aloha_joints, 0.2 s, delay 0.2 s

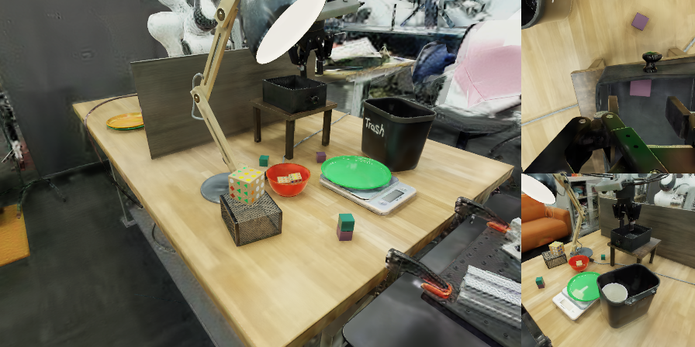R joints -1 25 -6 -98 -6 123 7, 654 -100 249, -2 -13 -99, 20 97 -13, 49. Camera 29 567 434, 69 -53 -49, -61 -79 -2
[-0.026, 0.442, -0.096, -1.718, -0.103, 2.148, 0.118, 0.56]

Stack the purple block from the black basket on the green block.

[-0.030, 0.524, -0.090, -1.620, -0.091, 2.086, 0.097, 0.57]
